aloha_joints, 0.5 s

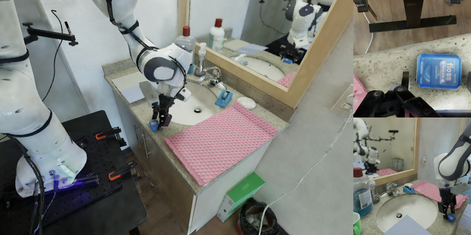R joints 4 15 -3 -143 3 138 3, 374 12 18, -34 4 -94, 11 99 0, 71. Camera 171 -507 597, 36 62 -70, 86 -50 0
[0.063, 0.256, -0.052, -2.493, 0.060, 2.409, 0.052, 0.81]

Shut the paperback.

[0.048, 0.154, -0.028, -2.410, 0.239, 2.196, -0.231, 0.73]
